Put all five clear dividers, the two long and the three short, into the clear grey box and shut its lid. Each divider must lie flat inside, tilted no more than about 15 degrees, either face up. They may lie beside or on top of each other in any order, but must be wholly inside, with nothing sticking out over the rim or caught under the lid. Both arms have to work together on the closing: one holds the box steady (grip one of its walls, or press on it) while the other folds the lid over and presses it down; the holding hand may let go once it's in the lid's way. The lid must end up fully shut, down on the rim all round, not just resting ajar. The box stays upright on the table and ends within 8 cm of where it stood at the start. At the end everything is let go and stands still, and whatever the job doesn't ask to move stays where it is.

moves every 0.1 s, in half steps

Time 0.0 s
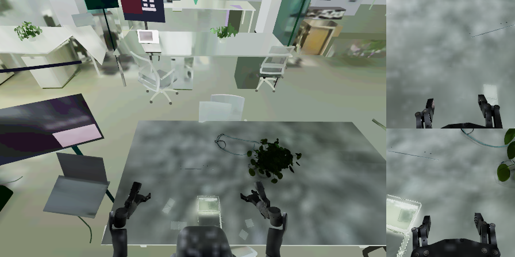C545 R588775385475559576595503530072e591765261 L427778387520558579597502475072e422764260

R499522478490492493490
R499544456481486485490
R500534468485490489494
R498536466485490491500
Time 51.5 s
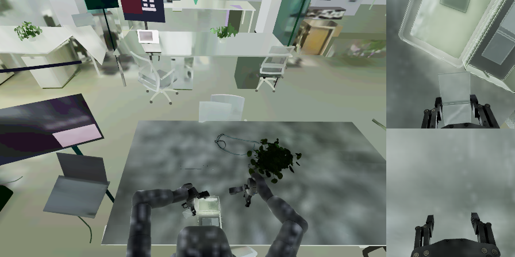C545 R597818388500600500502500600062e614715319 L504820372506600502549499413047e448703339

L559500477500530500500
L551500481502524498500
L549502481502524498500
L557502477502530500500
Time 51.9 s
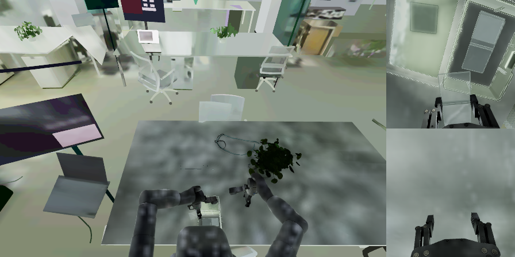C545 R597818388500600500502500600062e614715319 L515820367507600502531499405046e455703339

L553500479500524500500e528516498
L549500483502524498500e522518497
L561502474500528496500
L555500477500524498500
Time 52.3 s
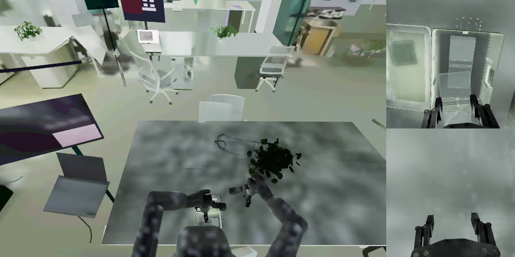C545 R597818388500600500502500600062e614715319 L527820362509600501512500401047e463705338

L543508485502522500500
L543516487502524500500e530528492
L527528488500514500500e514544493
L511540489
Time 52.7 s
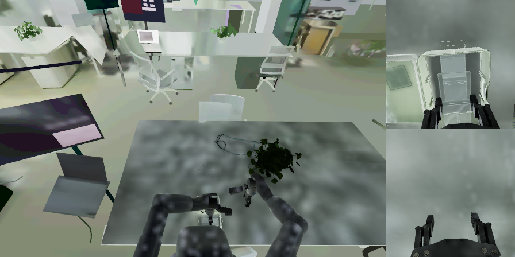C545 R597818388500600500502500600062e614715319 L534824360510600501499501400047e468710337

L500548496
L500552498
L496544498e499546490
L496532498e493542490
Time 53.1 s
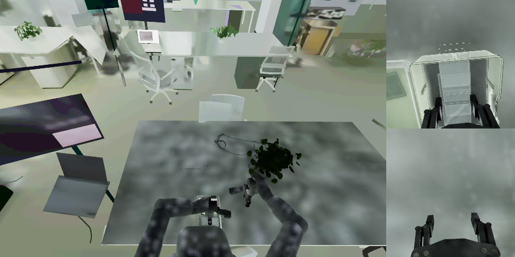C545 R597818388500600500502500600062e614715319 L534833360510600501499501400047e470717335

L500516494498498498514
L500506498498498500506
hold
hold
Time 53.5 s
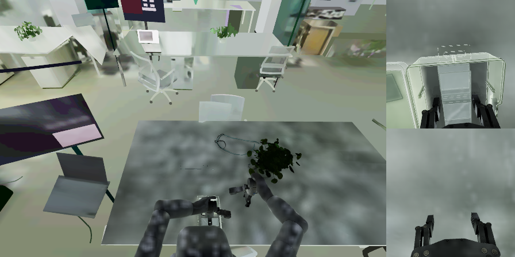C545 R597818388500600500502500600062e614715319 L534834360510599500500500400053e469719335

hold
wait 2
L498480500
L498460500
L502438504
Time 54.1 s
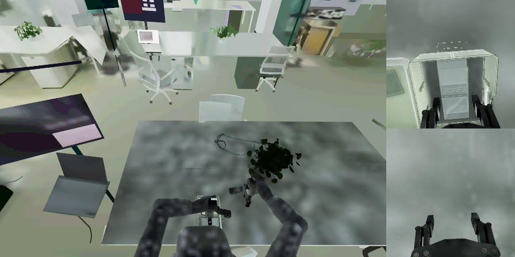C545 R597818388500600500502500600062e614715319 L534829359509600500500500400053e468717336

L502426502
L502452504e478480507
L502484504e488500503
L502500494
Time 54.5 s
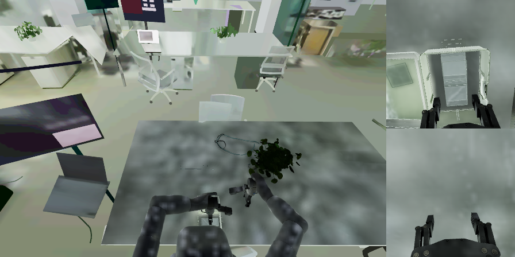C545 R597818388500600500502500600062e614715319 L534821360509600500500500400053e465713337

L502500496
hold
hold
L483498481501500486475
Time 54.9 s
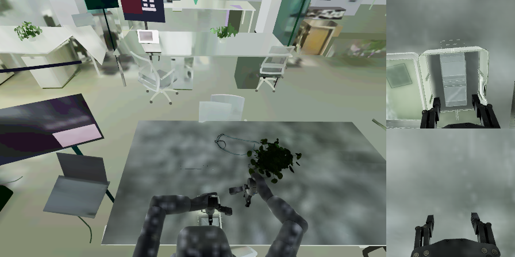C545 R597818388500600500502500600062e614715319 L533821360512599501500501400048e461713337

L464494462500500472475
L451494451498500468484
L455492449498502466500
L453494447498502466500
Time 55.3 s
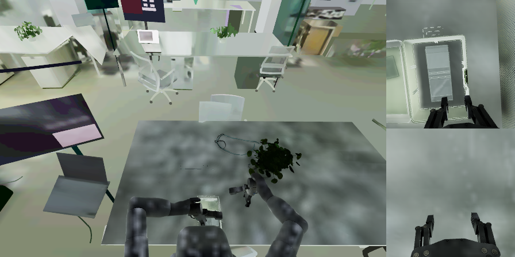C545 R597818388500600500502500600062e614715319 L525819351535594501499501400028e437715335

L449496449498500468500
L476528467498500472500
L503558488499500476500
L512562495499498480500
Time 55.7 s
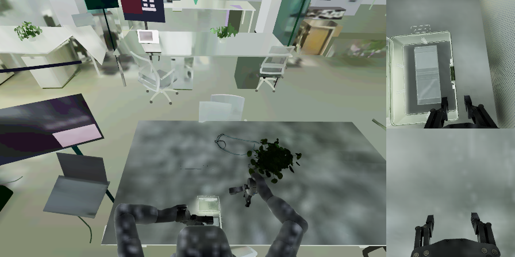C545 R597818388500600500502500600062e614715319 L523825346554584500499501400028e425720330

L502536498498498492472
L498512500500500498472
L500502504502500500484
hold
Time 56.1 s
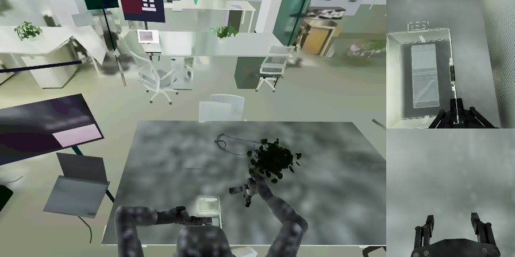C545 R597818388500600500502500600062e614715319 L523828346555583500499501400001e424722328

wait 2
L486500501
L474500502
L458502500
L448502499
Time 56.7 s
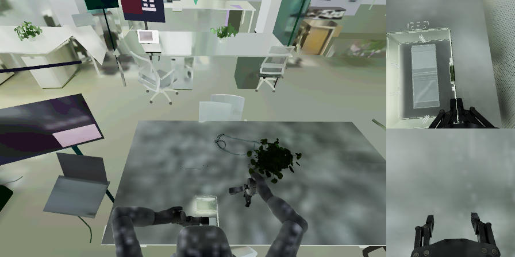C545 R597818388500600500502500600062e614715319 L517828346556583501500501400001e421721327

L438500498
L440502497
L460502498
L466500498
